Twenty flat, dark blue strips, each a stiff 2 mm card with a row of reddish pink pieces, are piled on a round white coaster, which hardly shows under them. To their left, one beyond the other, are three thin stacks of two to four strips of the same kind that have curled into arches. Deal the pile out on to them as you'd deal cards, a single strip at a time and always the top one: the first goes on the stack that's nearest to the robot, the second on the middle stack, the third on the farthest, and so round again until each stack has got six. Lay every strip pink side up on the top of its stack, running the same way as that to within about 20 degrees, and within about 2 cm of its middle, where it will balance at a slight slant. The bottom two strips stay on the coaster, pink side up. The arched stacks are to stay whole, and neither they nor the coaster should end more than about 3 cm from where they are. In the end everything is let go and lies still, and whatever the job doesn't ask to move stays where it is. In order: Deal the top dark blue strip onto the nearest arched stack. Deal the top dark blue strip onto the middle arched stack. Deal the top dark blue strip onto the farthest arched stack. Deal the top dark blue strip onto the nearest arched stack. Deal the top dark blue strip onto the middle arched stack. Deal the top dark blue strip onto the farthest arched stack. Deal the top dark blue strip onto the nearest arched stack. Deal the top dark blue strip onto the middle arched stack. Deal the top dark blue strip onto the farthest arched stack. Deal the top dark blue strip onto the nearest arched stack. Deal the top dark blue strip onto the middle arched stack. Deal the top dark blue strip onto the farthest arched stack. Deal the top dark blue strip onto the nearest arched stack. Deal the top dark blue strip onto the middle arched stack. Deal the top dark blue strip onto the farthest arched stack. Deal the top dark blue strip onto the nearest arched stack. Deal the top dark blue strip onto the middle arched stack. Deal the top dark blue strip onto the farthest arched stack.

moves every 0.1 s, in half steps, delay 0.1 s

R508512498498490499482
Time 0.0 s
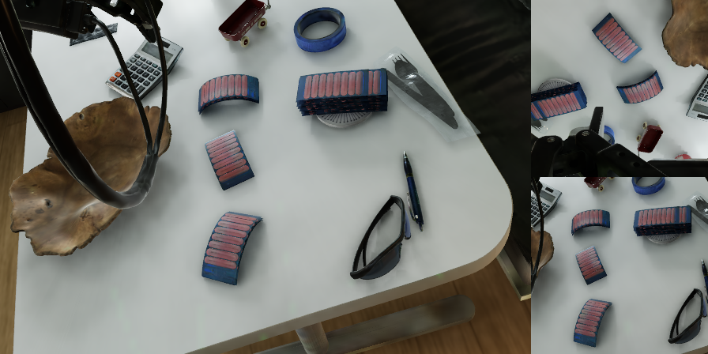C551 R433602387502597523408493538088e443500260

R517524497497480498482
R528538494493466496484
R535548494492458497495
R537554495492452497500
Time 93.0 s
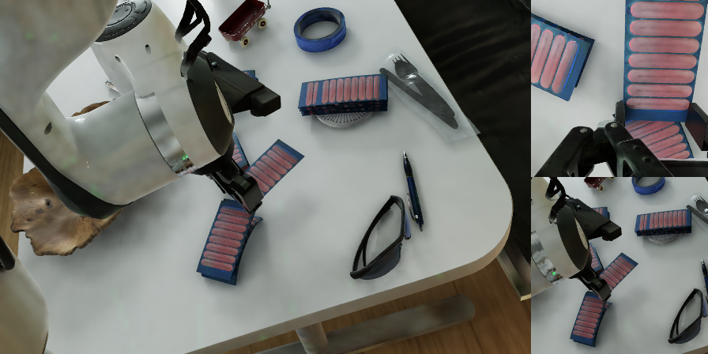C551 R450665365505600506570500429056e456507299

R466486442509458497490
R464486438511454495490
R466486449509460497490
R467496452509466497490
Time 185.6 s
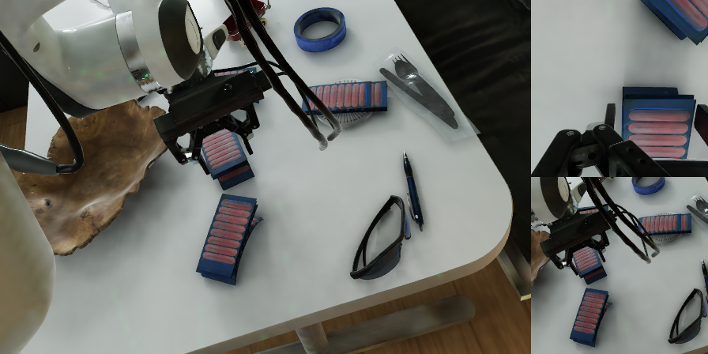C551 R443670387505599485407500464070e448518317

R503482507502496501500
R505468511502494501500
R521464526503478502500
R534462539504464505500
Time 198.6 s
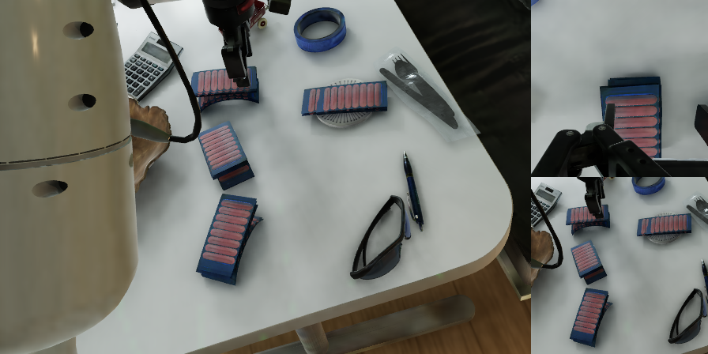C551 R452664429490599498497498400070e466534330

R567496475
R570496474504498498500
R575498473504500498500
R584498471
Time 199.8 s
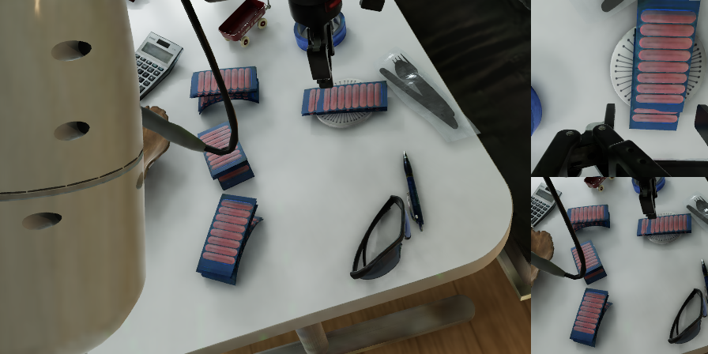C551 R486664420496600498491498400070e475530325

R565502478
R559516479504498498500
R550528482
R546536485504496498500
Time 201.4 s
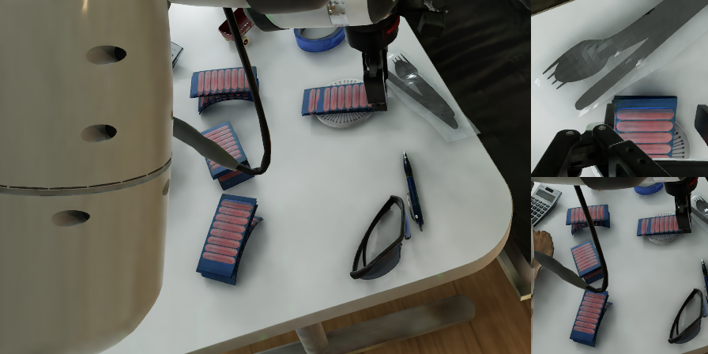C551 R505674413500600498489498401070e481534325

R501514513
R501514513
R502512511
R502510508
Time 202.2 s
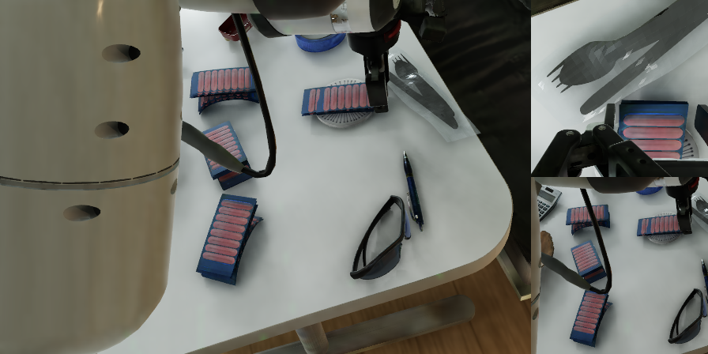C551 R505676415500600500490500401070e482536327

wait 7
R498498499500500500493
R499498497500500500493
R498498499500500500477
R498498499500500500482
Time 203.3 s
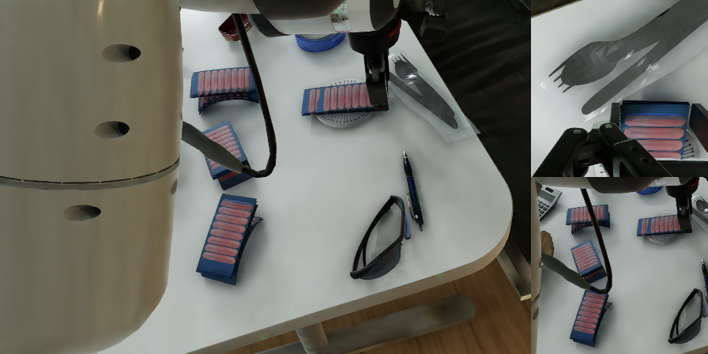C551 R505676415500600500490500400062e482536327

R498498499500500500485
R499498497500500500489
R499488497500500500489
R498478499500500500489
R498462499
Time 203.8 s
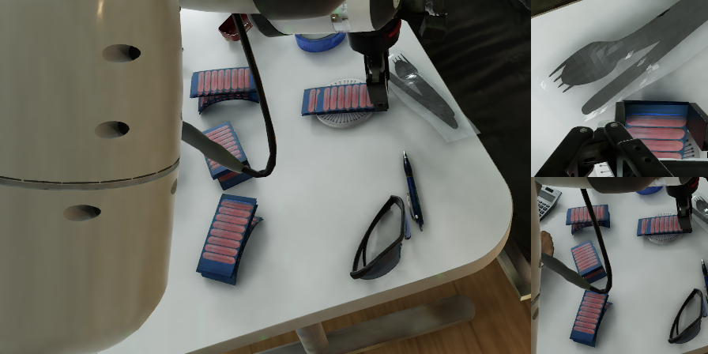C551 R505676415500600500490500400056e482536326

R498446496
R496448492
R494454487
R494470484
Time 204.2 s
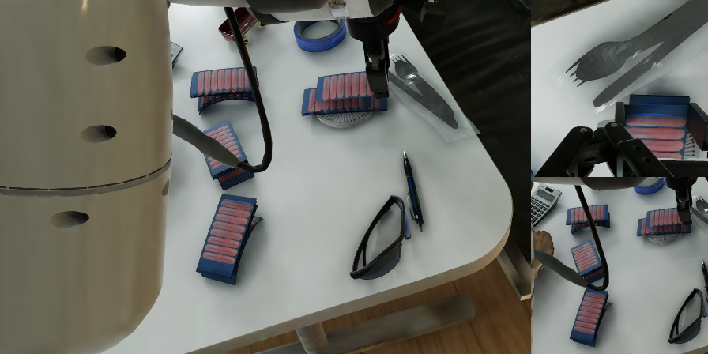C551 R506671417501600501490501400056e481534325

R492484483
R490492482
R489496483
R491494485
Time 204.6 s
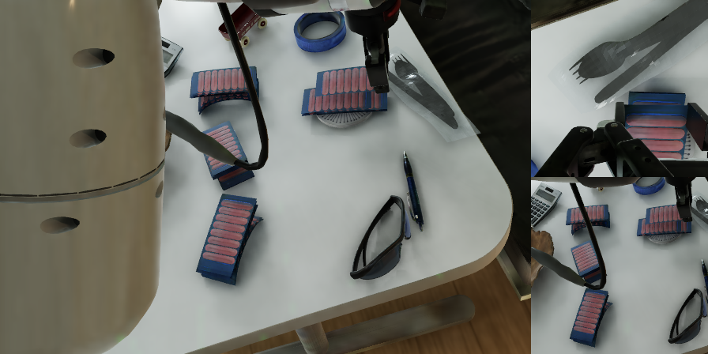C551 R506668416502600501490501400056e481532324

R492494487
R493492488
R494492491
R496494495
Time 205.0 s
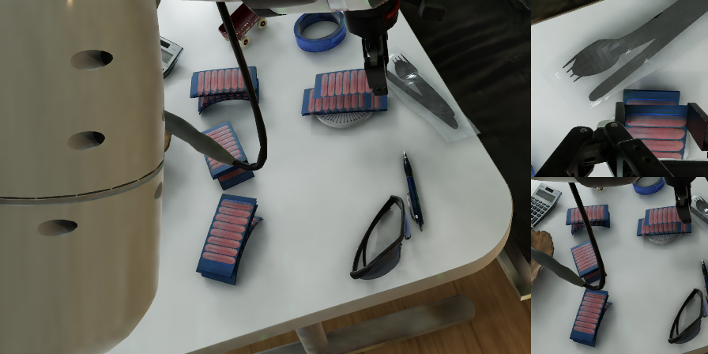C551 R505668415501600500490500400056e481532324

R497498498
hold
hold
hold
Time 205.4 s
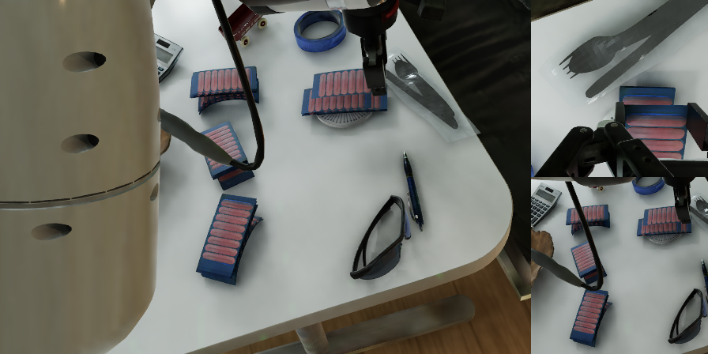C551 R505667414500600500490500400056e480531323

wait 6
R488494492500494500490
R477486485501486498490
R455478466502472497490
R442468450503460495490
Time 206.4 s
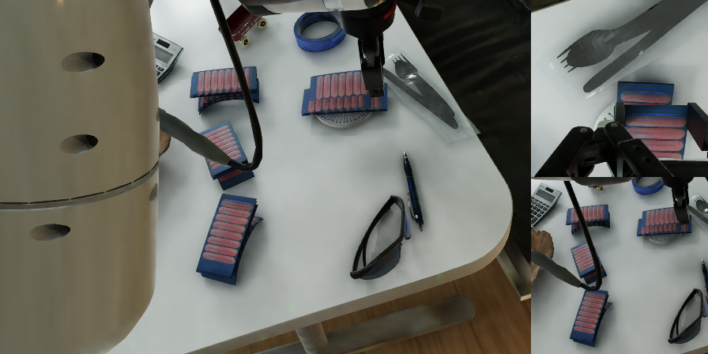C551 R503667414500600499494499400056e480530322

R454470453504466493490
R452470445505464492490
R451474439505458492490
R464480450505466492490
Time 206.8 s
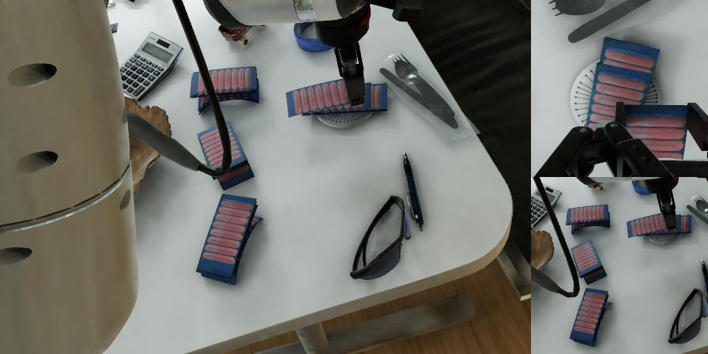C551 R494664408500600500512500401056e477524318

R457486445505462492490
R452488442507458490490
R461490453505466492490
R455490449505462492490
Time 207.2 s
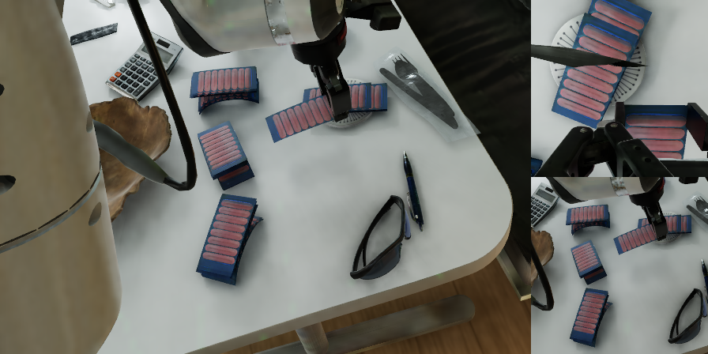C551 R486663401501600502530501405056e474519314

R450488445507458490490
R464488457507466490490
R455488452507462490490
R449486450508458491490
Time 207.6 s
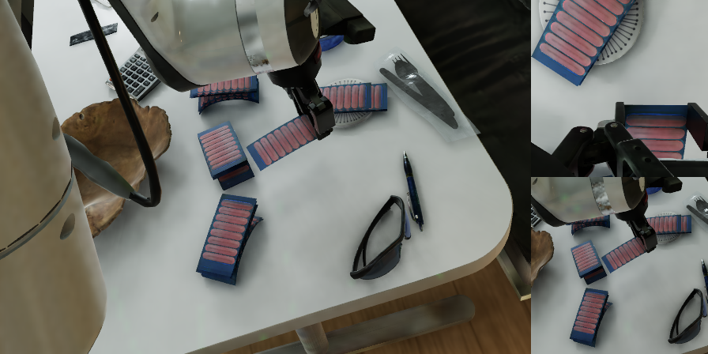C551 R478664393503600503547502412056e470516311

R459488461507466493490
R453486455507462493490
R448486452507458493490
R459486461507466493490
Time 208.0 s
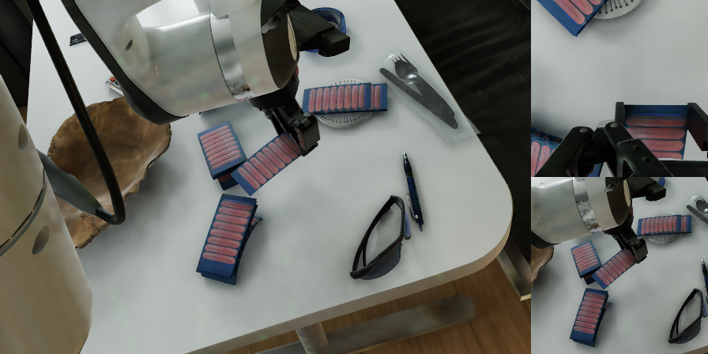C551 R470664387504600505562502422056e467513307

R452486457507462493490
R447486453508458491490
R456486464507464493490
R448486459507462493490
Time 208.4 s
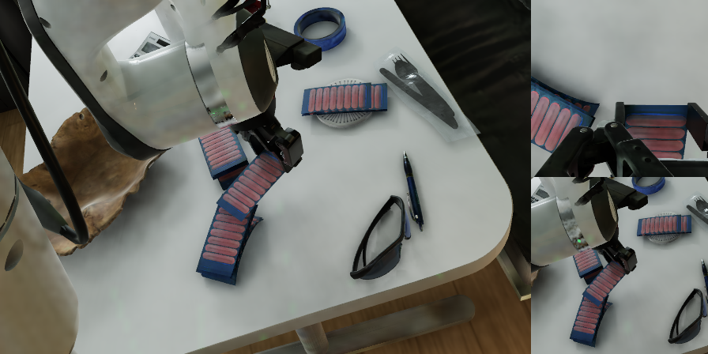C551 R463664380504600507576501434056e464510304

R444486458509458494490
R453486467509464494490
R453492467509466494490
R458494473509468494490
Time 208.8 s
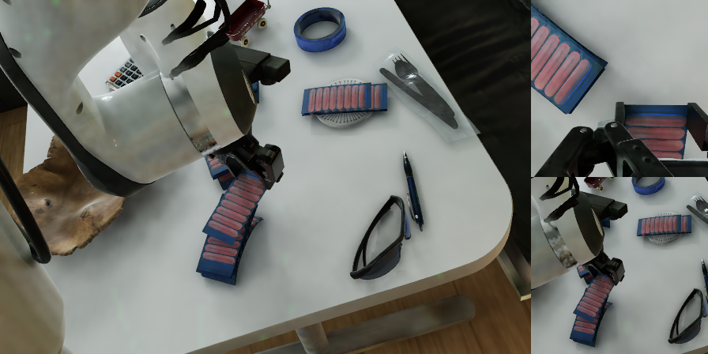C551 R455664373504599509586501449056e461508301

R462496475508470496490
R465496480508476496490
R476494489507486497490
R485498497507492497490
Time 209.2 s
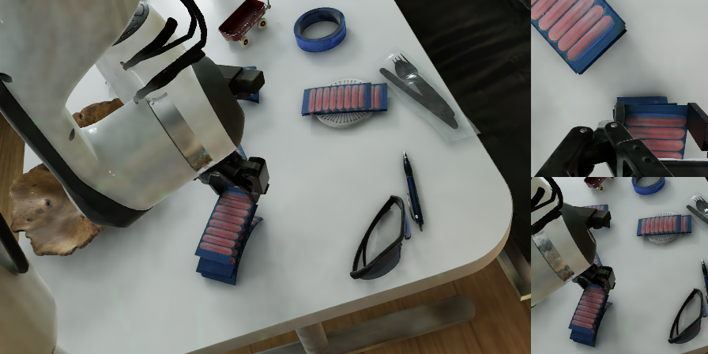C551 R450665368505599510593500463056e459508300

R489502502508496498490
R491506506508496498490
R488512504507498500490
R485516505
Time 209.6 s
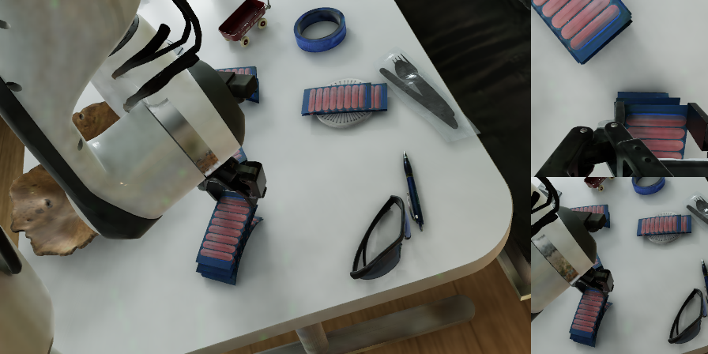C551 R449666367506599512594498466056e458508301

R484520506505498503490
R485516509
R487512513
R489508517
